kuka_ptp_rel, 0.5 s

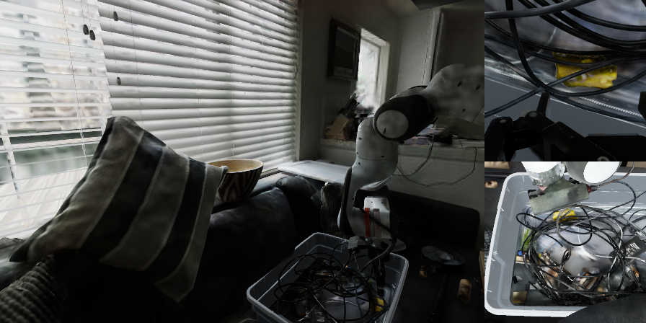R joints -5 68 -15 -113 62 156 91, 363 -201 -252, -16 15 -98, 25 -95 -18, 87. Camera 221 693 415, 66 -72 -21, -74 -67 -3

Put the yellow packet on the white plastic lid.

PTP_REL {A1 -2.99, A2 5.06, A3 3.28, A4 4.54, A5 3.03, A6 3.47, A7 -2.37}
